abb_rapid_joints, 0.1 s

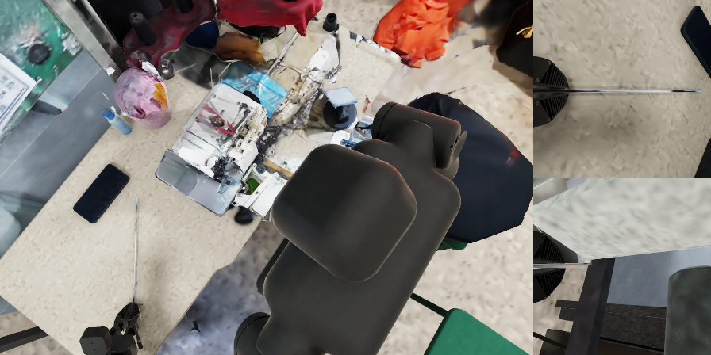R joints 23 -17 28 -78 -6 -19 -2, 287 -87 -246, 81 41 -42, 43 -90 -5, 4. L joints 44 49 43 -123 17 31 -65, 314 406 17, 39 -51 -76, -79 -61 0, 4. Camera 108 105 982, 12 -18 -98, -82 -57 0
T_ROB_R: MoveAbsJ [23.2,-16.8,27.8,-77.8,-6.2,-19.1,-1.5], vmax, fine, tool0;
T_ROB_R: g_MoveTo 4.3;
T_ROB_L: MoveAbsJ [44.2,48.9,43.4,-123.1,16.7,31.5,-65.2], vmax, fine, tool0;
T_ROB_L: g_MoveTo 4.2;

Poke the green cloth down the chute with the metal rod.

T_ROB_R: g_MoveTo 0.0;
T_ROB_L: MoveAbsJ [44.3,49.2,45.8,-124.8,17.4,33.6,-66.5], vmax, fine, tool0;
T_ROB_L: g_MoveTo 0.0;
